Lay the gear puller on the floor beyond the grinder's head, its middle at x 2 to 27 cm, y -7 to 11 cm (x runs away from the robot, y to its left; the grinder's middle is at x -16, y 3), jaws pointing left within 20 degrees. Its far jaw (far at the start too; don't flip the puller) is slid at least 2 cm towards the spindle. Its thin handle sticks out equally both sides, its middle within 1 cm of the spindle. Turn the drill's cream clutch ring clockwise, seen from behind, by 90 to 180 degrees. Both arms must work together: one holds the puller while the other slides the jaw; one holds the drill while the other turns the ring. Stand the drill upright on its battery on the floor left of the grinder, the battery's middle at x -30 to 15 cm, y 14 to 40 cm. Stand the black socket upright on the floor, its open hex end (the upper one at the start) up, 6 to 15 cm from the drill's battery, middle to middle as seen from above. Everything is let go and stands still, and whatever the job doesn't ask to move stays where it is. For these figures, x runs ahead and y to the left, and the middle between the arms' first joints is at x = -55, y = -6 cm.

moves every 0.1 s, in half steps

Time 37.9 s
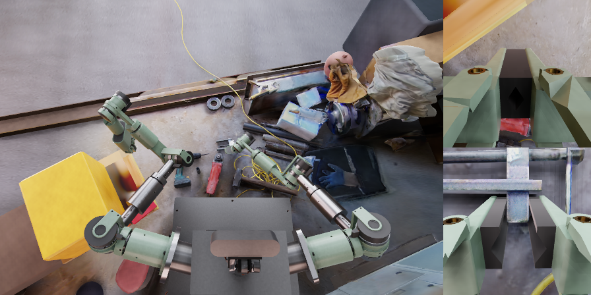C568 R517867392495595532599500516015e580767318 L396772357494600501504499600000e447744337

L470496554503522514500e496498504
L467496568502528516500e494496506
L468494583503532517500e493494507
L469494598505538518500e493494507
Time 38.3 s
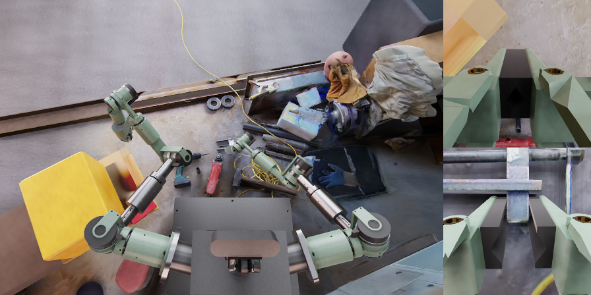C568 R517867392495595532599500516015e580767318 L390771370484599504523499597000e446744338

L475496612506542520500e492494506
L485498625506544520500e492494506
L500502639507548518500e490492507
L517508647509552517500e489492509
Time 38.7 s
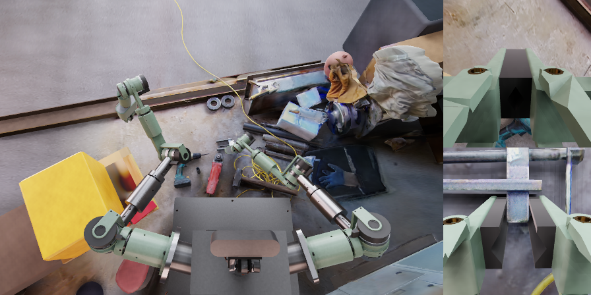C568 R517867392495595532599500516015e580767318 L387772402473595519559501581000e444742339

L537516652509554514500e489492509
L558524653509554511500e487488510
L578534650509556508500e487488510
L599546643509558503500e486488512
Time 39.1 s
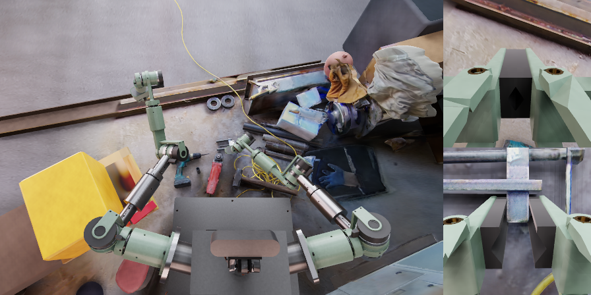C568 R517867392495595532599500516015e580767318 L399777431476591534584502554000e442740341

L617554629510556498500e485488510
L634564612510554496500e486490509
L649572594508552491500e485488510
L657574574508548486500e485486510
